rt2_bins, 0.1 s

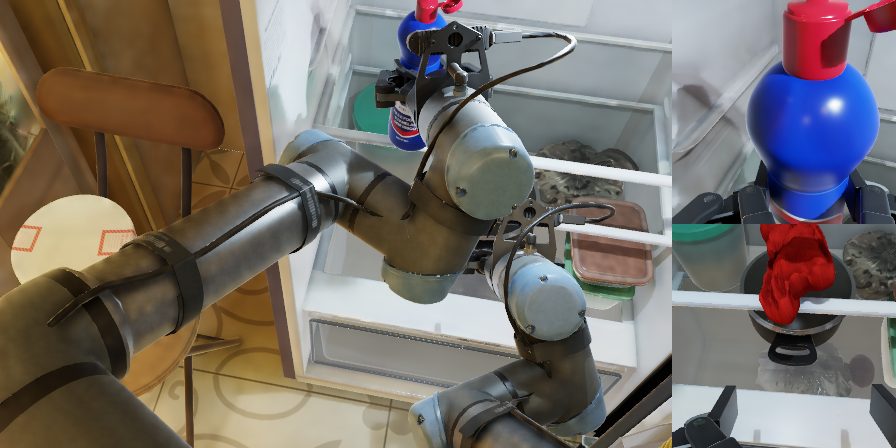R 466 -182 495, 65 6 -76, 8 -100 0, 88. L 554 -21 766, 86 28 -43, 31 -95 0, 48. Camera -91 -39 1372, 54 10 -84, 19 -98 0

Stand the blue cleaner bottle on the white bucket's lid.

0 137 131 130 129 125 124 0 108 137 128 128 128 132 232
